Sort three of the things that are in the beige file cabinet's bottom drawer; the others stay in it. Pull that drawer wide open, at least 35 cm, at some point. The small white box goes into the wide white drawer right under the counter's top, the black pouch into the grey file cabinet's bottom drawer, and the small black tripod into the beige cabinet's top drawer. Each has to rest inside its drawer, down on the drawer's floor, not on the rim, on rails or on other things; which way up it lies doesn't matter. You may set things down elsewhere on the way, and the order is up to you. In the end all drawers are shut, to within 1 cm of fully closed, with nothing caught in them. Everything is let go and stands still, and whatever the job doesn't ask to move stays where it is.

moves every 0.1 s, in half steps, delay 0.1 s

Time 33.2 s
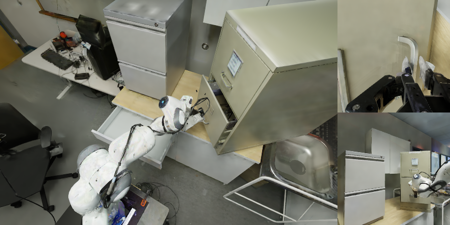C555 R552726390567571520431570482014e439651287

R355496455
R353496454
R351496454
R356496453
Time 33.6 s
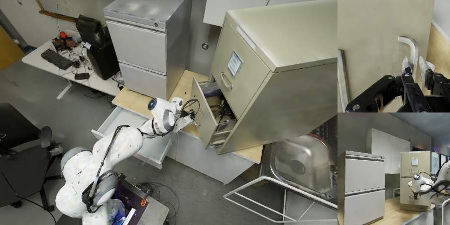C555 R538727387567572520431570481014e428647283

R356496453
R357496452
R361496452
R361496452
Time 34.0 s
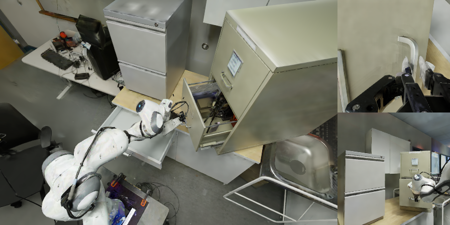C555 R523727383566572520430569481014e416644279

R364496451
R368494451
R368494451e385510430
R369494449e390516426
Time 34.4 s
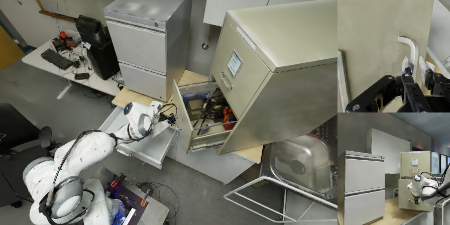C555 R508727380566572520430569481014e404644274

R371494450
R372494448
R372494448
R376494448
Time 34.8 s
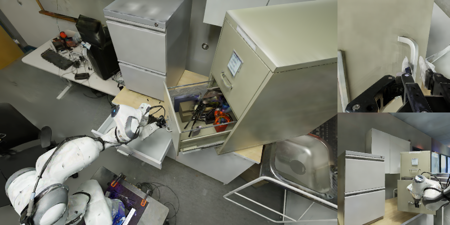C555 R493727376566572521430569481014e394645266

R381494448
R391494449
R406494451498504495490
R419494456498504495490
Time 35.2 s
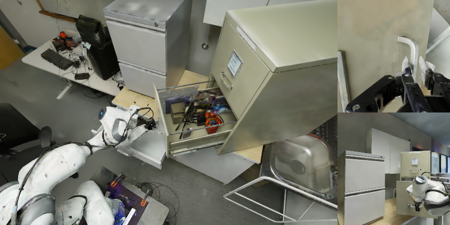C555 R479727373565573521430569481014e386647258

R443494461498504495490
R453494464498504495490
R461494465498504495490
R464494464498504495490
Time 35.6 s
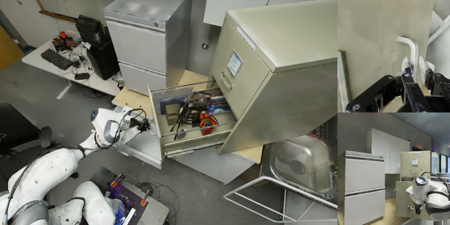C555 R472727371566572521430569481014e382649253

R464494464497504496490
R464494464497504496490
R462494464497504496490
R462494464497504496490
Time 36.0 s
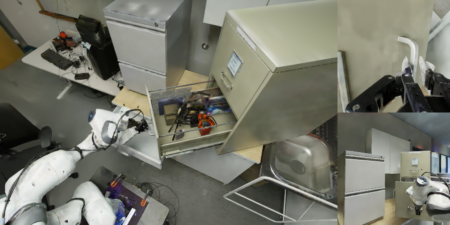C555 R469727370566572522430569481014e381650251

R467494464496504494490
R474494467496506494490
R480494468496506494490
R485494468496506496490
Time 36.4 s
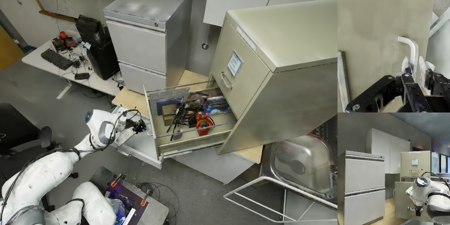C555 R466727370566572522430569481014e380651249

R486494469497504496490
R488494470497504496490
R488494470497504496490
R493494470497504496490
